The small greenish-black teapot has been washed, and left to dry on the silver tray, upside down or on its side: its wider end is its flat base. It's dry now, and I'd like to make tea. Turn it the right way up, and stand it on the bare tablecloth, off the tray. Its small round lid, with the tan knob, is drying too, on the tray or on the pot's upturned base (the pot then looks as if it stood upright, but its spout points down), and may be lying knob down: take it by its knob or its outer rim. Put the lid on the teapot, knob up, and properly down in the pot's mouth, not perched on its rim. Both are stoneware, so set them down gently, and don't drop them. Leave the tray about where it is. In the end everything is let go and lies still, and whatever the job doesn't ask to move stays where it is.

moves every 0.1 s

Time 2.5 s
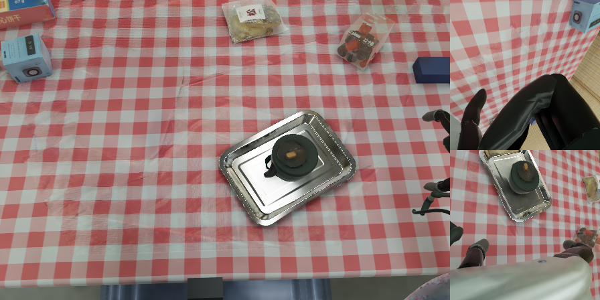C564 R584671335456582537498458591099e611598262 L395672335546575547490451587101e375602257

L514501501499506504460
L528502502499512508460
L537502502499514508460
L537503502498511507475
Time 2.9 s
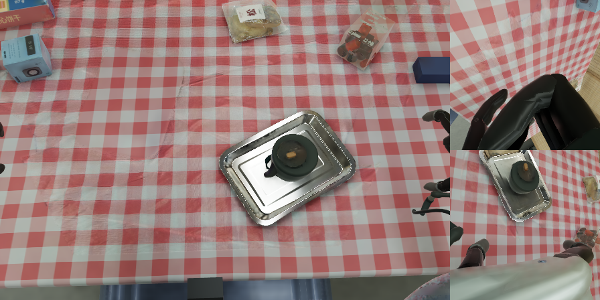C564 R584671335456582537498458591099e611598262 L404672336544580541506452588045e376601260

L532503502498509504492
L532502502499508504500
L534503502499509506500
L535503501499509503500
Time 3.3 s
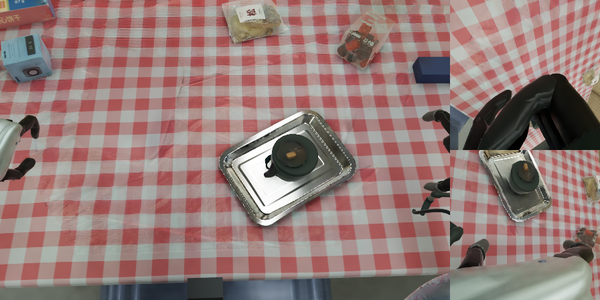C564 R584671335456582537498458591099e611598262 L418673338541585533522456587034e377601266

L534503501499508504500
L537504501498508505500
L537503502498508503500
L535502502499508503500
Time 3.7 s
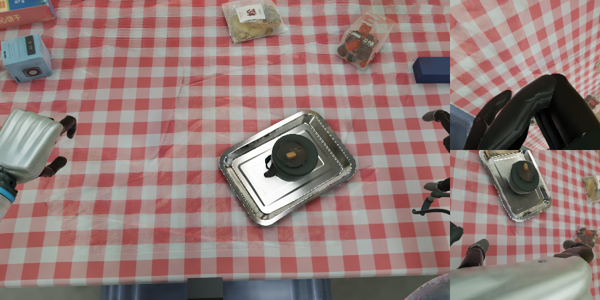C564 R584671335456582537498458591099e611598262 L430675339539588527534459585034e378603271

L536503502499508504500
L536503502499508503500
L537503502499508503500
L538503502499508504500
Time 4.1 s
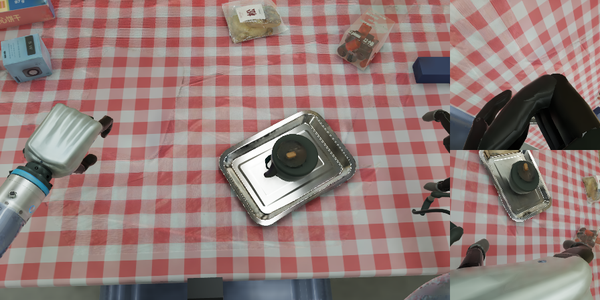C564 R584671335456582537498458591099e611598262 L443677340535591522545463581034e381605277

L537502501499508503500
L537502501499508504500
L538503501499509504500
L538502501498508503500
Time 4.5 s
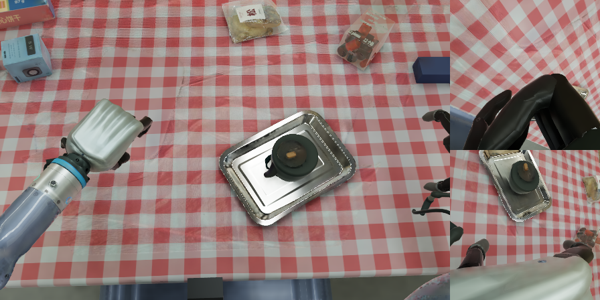C564 R584671335456582537498458591099e611598262 L459678342530594516558468575034e386607287

L536503501498508504500
L538503501499509504500
L536503501499508504500
L536504501499508504500
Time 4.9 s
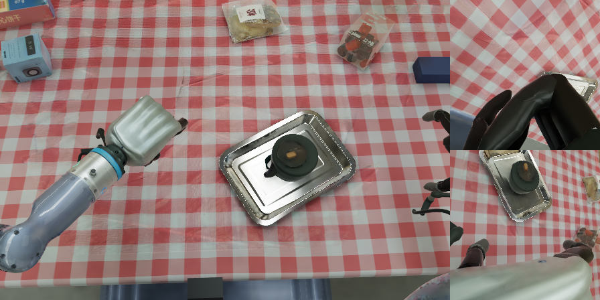C564 R584671335456582537498458591099e611598262 L473680343525596511568474569034e394608296

L538504501499508504500
L536504501499508504500
L536504501499508504500
L537504502499509505500
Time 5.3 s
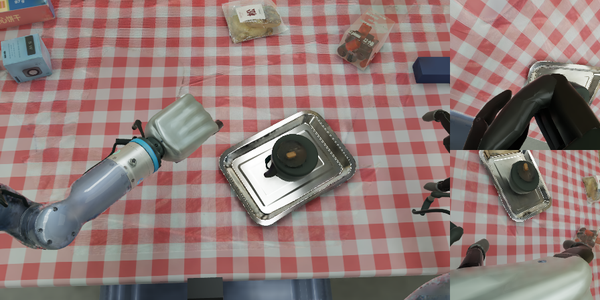C564 R584671335456582537498458591099e611598262 L487682345520598507577480561034e404607305

L536503501499508504500
L535504502500508505500
L536506501499509505500
L535504501499509504500
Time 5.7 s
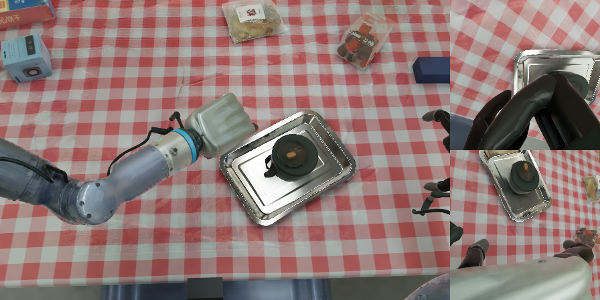C564 R584671335456582537498458591099e611598262 L501684346513599504584487552034e417604312

L535505501499508505500
L536506501499509506500
L534505500499509505500
L532506501500509505500
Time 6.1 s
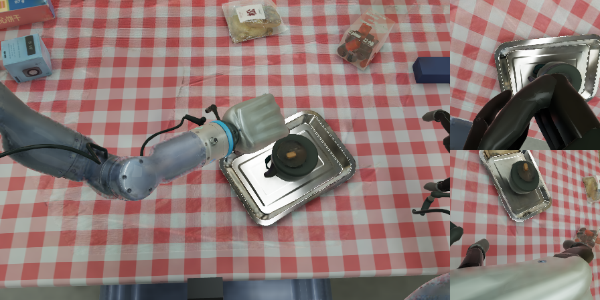C564 R584671335456582537498458591099e611598262 L514686347506600501591494542034e429601316

L530508501499508505500
L527507500499507504500
L520505500500506503500
L516506500499506503500
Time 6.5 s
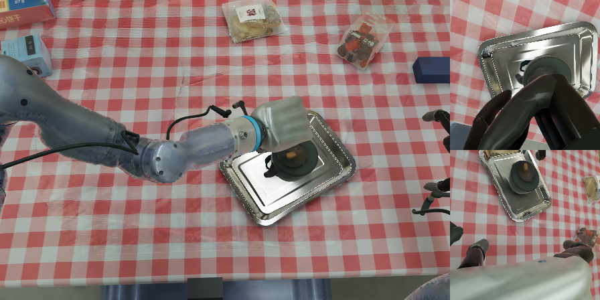C564 R584671335456582537498458591099e611598262 L523689348500600499594500533034e438600316

L513507500499505503500
L511506500500504503500
L509505498499504502500
L507505499499504502500
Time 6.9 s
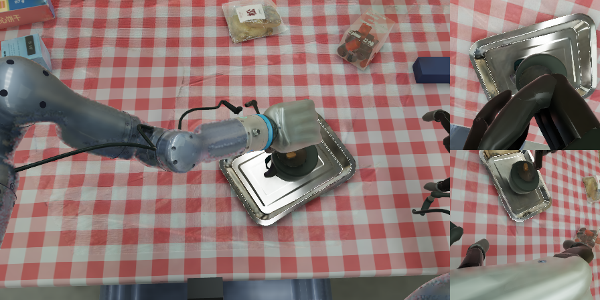C564 R584671335456582537498458591099e611598262 L527691349496600499596504527034e442601316

L506504500500503502500
L507504499500503502500
L507505499499504502500
L505503499
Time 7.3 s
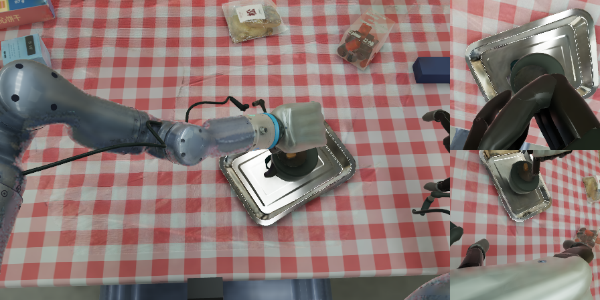C564 R584671335456582537498458591099e611598262 L529693349493600498597507523034e444602316

L503501499
hold
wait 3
L502505497
L503509496500502500500
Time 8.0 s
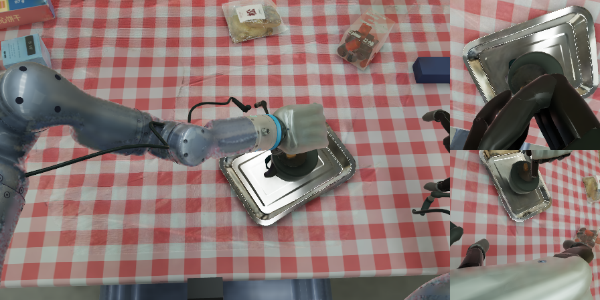C564 R584671335456582537498458591099e611598262 L530694348493600498597507522034e445603316

L504509495
L501506498
L500505500
L499506501
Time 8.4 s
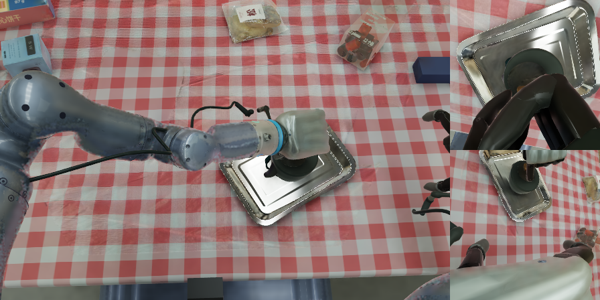C564 R584671335456582537498458591099e611598262 L531696347493600498598507521034e445606315

L499508500
L499506500
L499504500
L499503501
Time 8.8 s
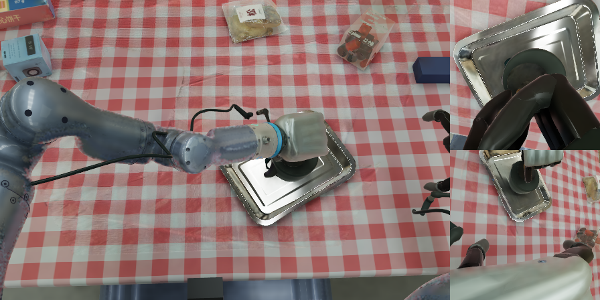C564 R584671335456582537498458591099e611598262 L531699347493600498598507521034e445608315

L499503501500500500489
L499503501500500500489
L499502500
hold
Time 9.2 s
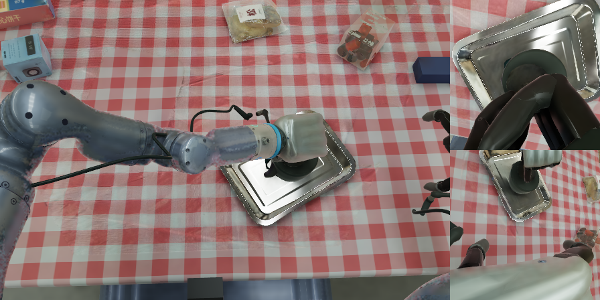C564 R584671335456582537498458591099e611598262 L531700347493600498598507521025e445609315

L500501500500500500478
L500500500500500500478
L499500500500500500486
L499500500500500500486
L499500500500500500486
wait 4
R486504505496499496500 L497489503501498500490
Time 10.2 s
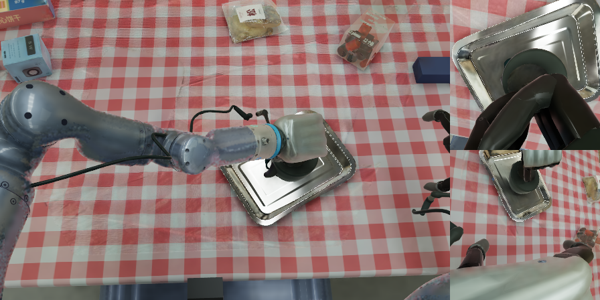C564 R584671335456582537498458591099e611598262 L531700347494600498598507521018e445609315

R473509509493497492500 L495477505501497500490
R474506509494497496500 L498477507501497499490
R476507509494498496500 L490487515501496498490
R472510511494498494500 L480495520501494499490
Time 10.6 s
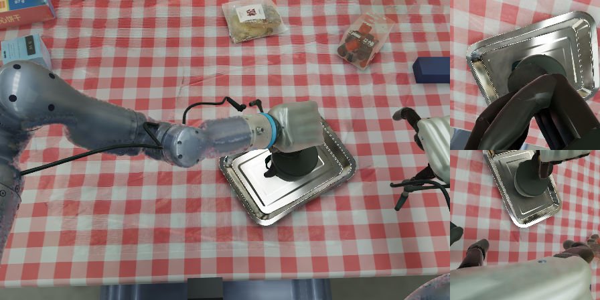C564 R573675339466590527490468594099e610596268 L527693350494600498596506526018e443602316

R469509511495497496500 L478496522501493499490
R470511510494498497500 L479500522501494499490
R469512511494498496500 L477505523500494498490
R469511511495498496500 L478505523500494498490
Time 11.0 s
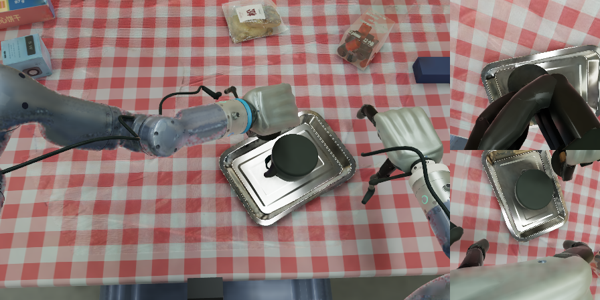C564 R561679342473595519484476596099e608600276 L517694359496600499594504534018e435604316

R469512511494498496500 L479508521500494499490
R467513511494498496500 L479511520500495499490
R469512510495498496500 L480511519500495499490
R470514509494498496500 L480514519500494498490
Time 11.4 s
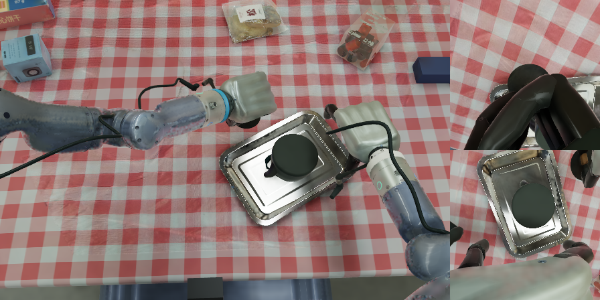C564 R550684345480597512480484597099e603606285 L508697367497600499591503540018e429610314

R472515510494498496500 L482515517500494498490
R474513509495498497500 L483515515500494499490
R484508506497500497500 L491509509500497499490
R488508504497500497500 L494510506499497499490
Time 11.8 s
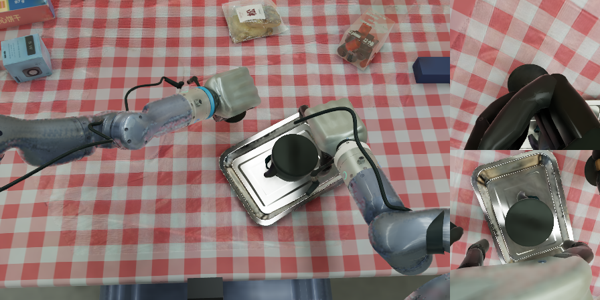C564 R540690348487599504477493597099e595611295 L501702373499600500588501547018e425620310

R490511504497499497500 L495512505499496499490
R491510503497499498500 L495512505500497499490
R492508502498499498500 L497510504500498499490
R493506502498499498500 L497509502
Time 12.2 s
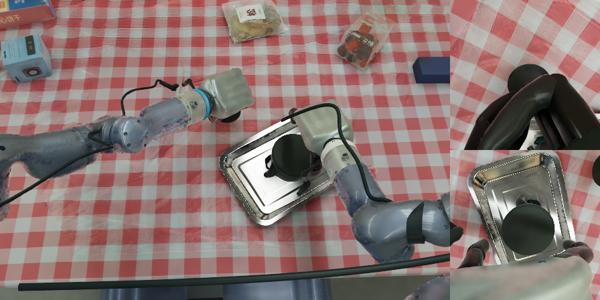C564 R537694349490600500475497597099e591613299 L499707375499600500587501550018e425626306

R494506502 L499507501499498499490
R495505502499499499500 L498506502
R494505501498499499500 L498506503500498499490
R494505502498499499500 L498507502e503509494
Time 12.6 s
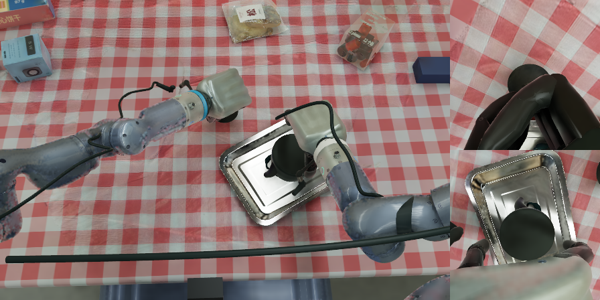C564 R535696350492600498475499597099e589613300 L498708376500600500586500551018e425631303

R496504501 L500505500e503505497
R498502500 L500503499e502498502
L502501498498497498490e501495504
L502501498498497498490e501494505
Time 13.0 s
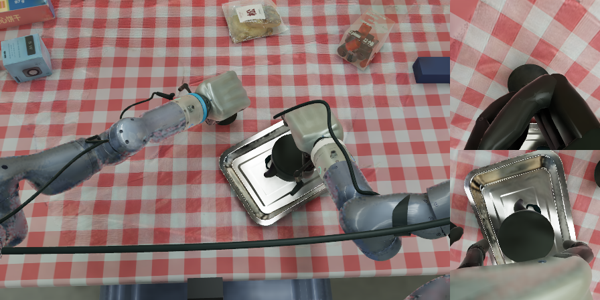C564 R534697350493600498474500597099e588614301 L498710375501600499585500553018e425634302

L501498501
L500498502
hold
hold
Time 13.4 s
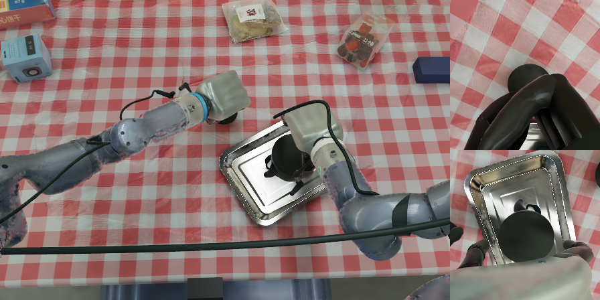C564 R534697350492600498474500597099e588614301 L498710376500600500585500553018e425633302

hold
hold
hold
L501503500
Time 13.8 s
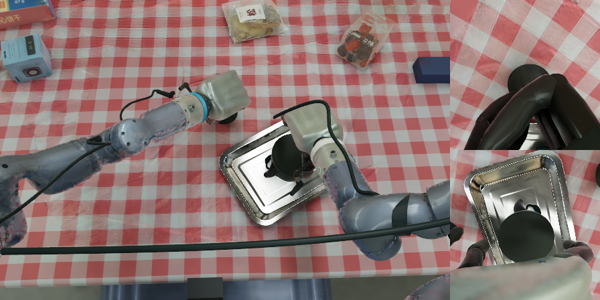C564 R534697350493600498474500597099e588614301 L498710376500600501585499553018e426634302

L500507500
L500508498
L500508497
L500508498
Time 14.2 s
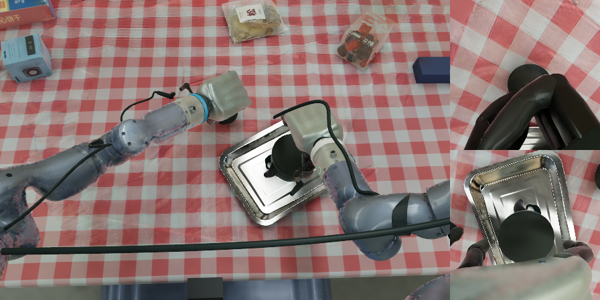C564 R534697350493600498474500597099e588614301 L498712377500600501585499552018e427637299

L500509497
L501509497
L500508498
L500506497
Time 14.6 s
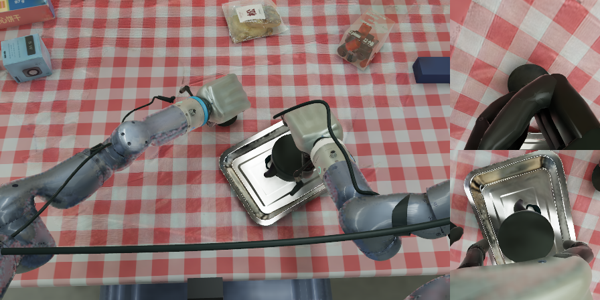C564 R534697350493600498474500597099e588614301 L498714377500600501585499553018e430641296

L500504497
L500502498
L500502498
L500502498
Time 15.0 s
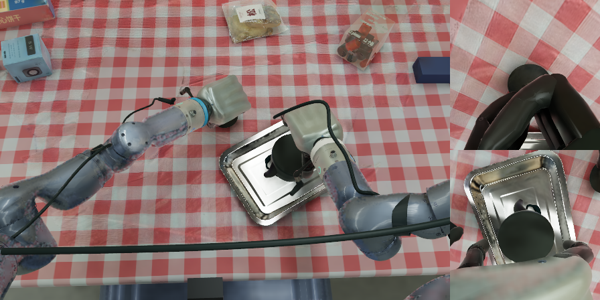C564 R534697350493600498474500597099e588614301 L498714376500600500585499553018e430641296

L499502499
hold
hold
hold
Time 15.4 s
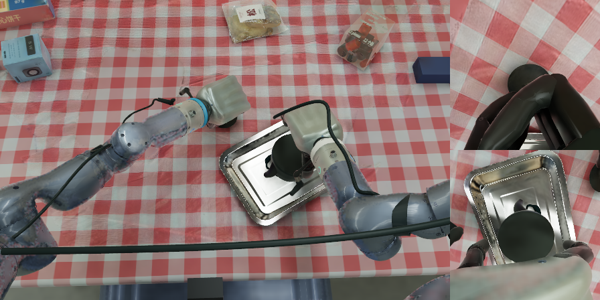C564 R534697350493600498474500597099e588614301 L498715376500600500585499553018e430641296

hold
R500507501 L500499500499500500519
R501514501501500500500 L500496500500500500519
R500519499 L500496502501501501512
R500520498 L500497502
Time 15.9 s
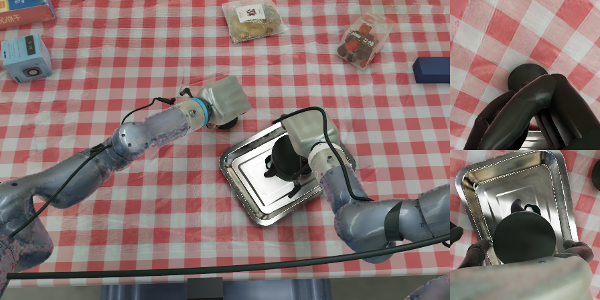C564 R534701351493600499474499597099e587617300 L498714376501600499585500553026e429640297

R499516498 L499495501
R500513498 L500492501
R500509499 L500486504
R500506499 L499485504
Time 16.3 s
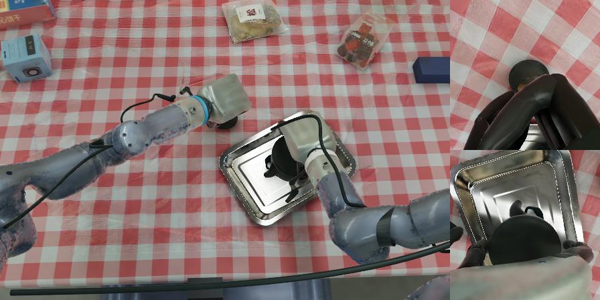C564 R534707350493600499474499596099e585621300 L498711375501600498585500553026e427635301

R501503499 L498487504
R501502499500500500460 L499489503
R501501499500501500460 L500490502
R501500499500501500460 L500490503
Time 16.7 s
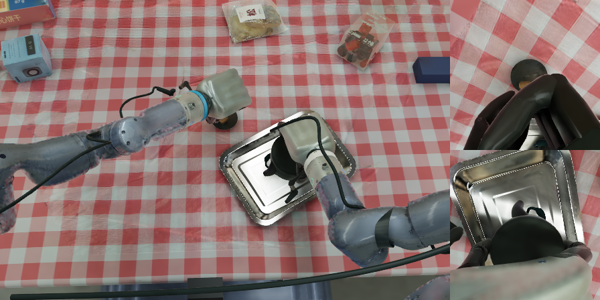C564 R533707350493600499474499597091e585622299 L498708375500600499585500553026e424629305

R501501499500500500460 L500491502
R501501499500500500460 L500491502
L500491502
L500494502
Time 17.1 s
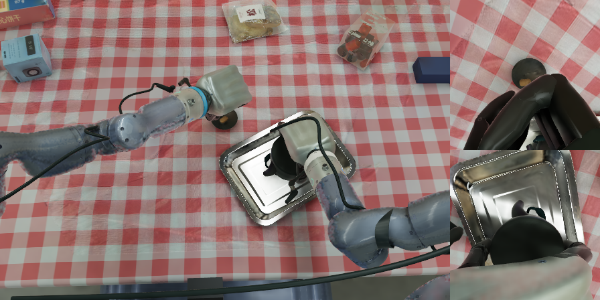C564 R533707350493600499474499596091e585622299 L498705375500600499585500553026e424625307

L500497502
hold
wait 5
R501487500500500502490 L497495499498497493500
R500474500500501504490 L494492498495495486500
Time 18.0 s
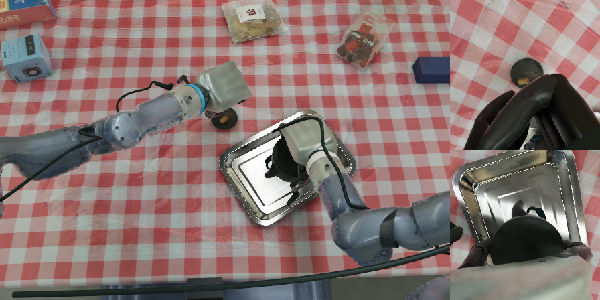C564 R534705349491600497474500597091e587620299 L497703376506600499584495554026e421628304

R496471506502501511490 L490492494493494483540
R493475508504501517490 L490491491493494482540
R491479507504501518490 L490488490493494482540
R486479507504500518490 L490486490493494482535
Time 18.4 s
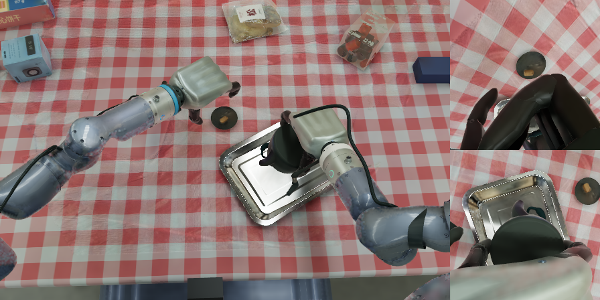C564 R531697350467594499478493597091e594616294 L492698374531595493576480562080e416642289

R483479509505500518490 L490485492493494483522
R483480509505501518490 L490485492493494482509
R481481509504500518490 L489484492494495483505
R480481509504500518490 L489484491494495483500
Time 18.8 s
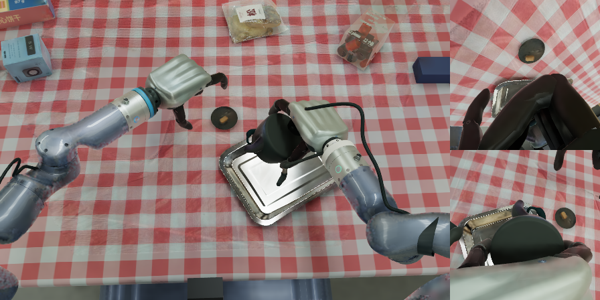C564 R524690352442582503483485597091e596618289 L488691371553584489565468569093e414647280

R480481509505501518490 L490483492494495483500
R480482508505501518490 L490484492494494483500e493505483
R480483509504500518490 L490483492494494483500e492504483
R479483509504500518490 L489485491494494483500
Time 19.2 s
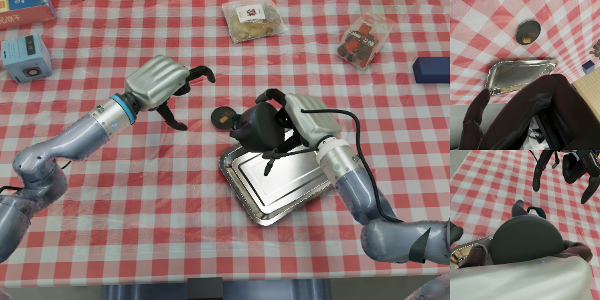C564 R516685355422563506491479597091e595625286 L484684367573567489550459577093e413649273

R478484509505501518490 L489484492494494483500
R478484508505501518490 L491483492494495483500
R480484509505501518490 L492483492495495483500
R482485508504501516490 L494486492495495485500e497502486
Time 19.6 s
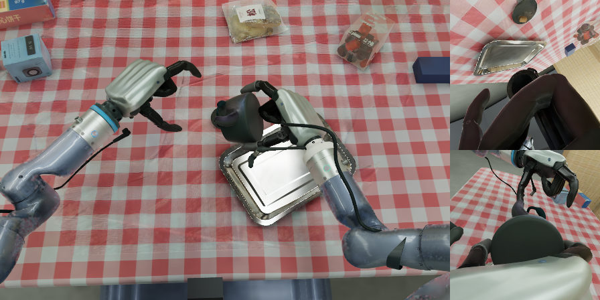C564 R508681357409539509499476597091e590632284 L480678364588547491533454583093e413652266

R487488506504500510490 L497491495496497490500e494499492
R488488505504500509490 L498494495496497492500
R489488506504501510490 L498494496497496491500
R489489505503500510490 L500494496497497491500
